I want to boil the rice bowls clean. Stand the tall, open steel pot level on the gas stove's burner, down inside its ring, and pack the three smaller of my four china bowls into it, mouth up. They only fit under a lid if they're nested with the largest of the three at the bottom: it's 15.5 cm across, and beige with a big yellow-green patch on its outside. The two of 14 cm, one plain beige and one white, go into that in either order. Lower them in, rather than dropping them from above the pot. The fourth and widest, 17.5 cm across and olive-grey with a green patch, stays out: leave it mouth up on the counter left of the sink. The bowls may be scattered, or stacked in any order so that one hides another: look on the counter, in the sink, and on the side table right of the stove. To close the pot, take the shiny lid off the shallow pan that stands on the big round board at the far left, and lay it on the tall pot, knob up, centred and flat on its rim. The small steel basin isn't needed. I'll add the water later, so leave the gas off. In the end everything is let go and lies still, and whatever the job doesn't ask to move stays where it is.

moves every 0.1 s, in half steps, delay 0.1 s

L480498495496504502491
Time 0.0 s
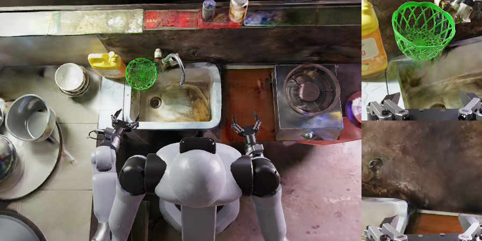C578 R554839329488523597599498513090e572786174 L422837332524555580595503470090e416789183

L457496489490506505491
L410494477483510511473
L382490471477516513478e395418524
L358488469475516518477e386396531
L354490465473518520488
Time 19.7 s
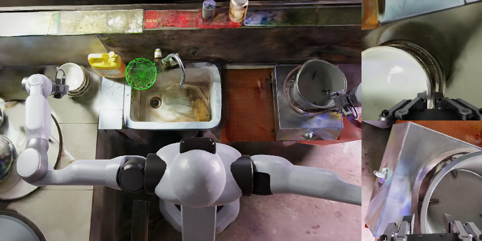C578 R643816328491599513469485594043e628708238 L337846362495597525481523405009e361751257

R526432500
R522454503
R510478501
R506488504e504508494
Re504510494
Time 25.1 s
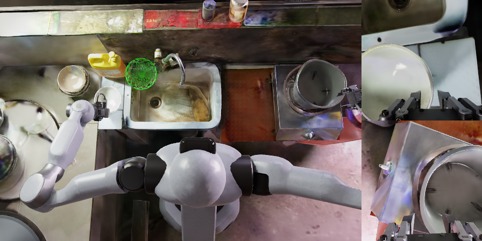C578 R648804328492599514469484594043e625705235 L383859336501597523486523404029e364757235

hold
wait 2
L500480494
L501462490
L499436490
L497422488
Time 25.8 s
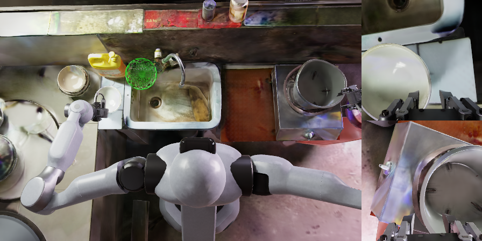C578 R648804328492599514469484594043e625705235 L382854335501598522486522403032e364758232

L475434510504496500500
L452456527504490498500
L417468545502482498508
L395472558502480498508
L384472565502478500506
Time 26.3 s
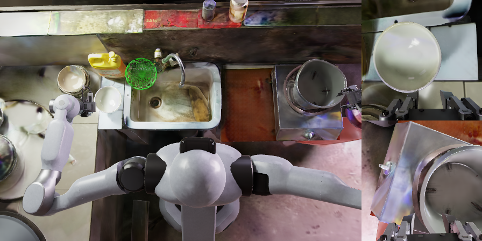C578 R648804328492599514469484594043e625705235 L371842340501597524494524403036e365759231

L380474561502476500500
L385474559502478500500
L391476555502480498500
L420482541502484498500
L443490525502488500500
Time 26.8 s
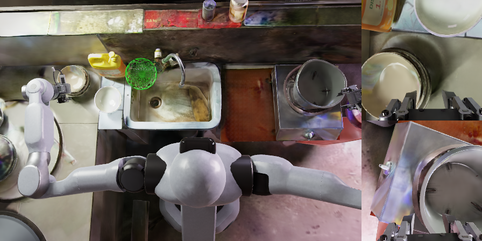C578 R648804328492599514469484594043e625705235 L344835355498597525511525404039e362755245

L475498510
L492500504
hold
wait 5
L510518505500508508491
L523538511501514516491
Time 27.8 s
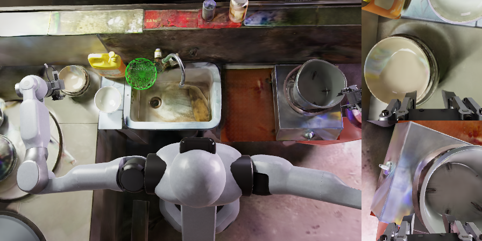C578 R648804328492599514469484594043e625705235 L339835357496596526514527405038e361754249

L527560510499514514489
L519568513499510510493
L505564510498504504500
L496554506
L492530500
